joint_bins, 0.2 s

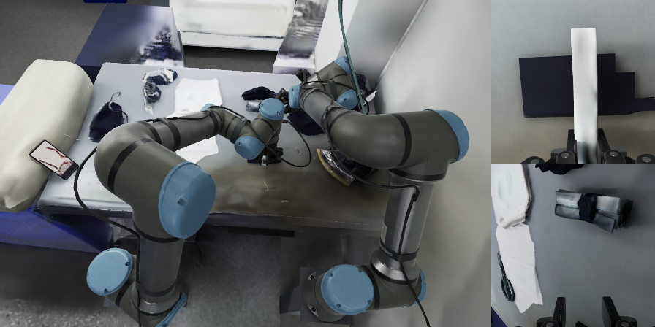R joints -79 -127 -85 -57 135 7, 667 -129 105, -10 69 -72, 0 -72 -70, 36. L joints -118 -116 -101 -54 90 -32, 458 -90 40, 0 -1 -100, 6 -100 1, 19. Camera -90 -33 982, 49 1 -87, 7 -100 2

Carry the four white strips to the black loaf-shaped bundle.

130 130 125 131 128 131 104 151 141 111 148 96 165 0
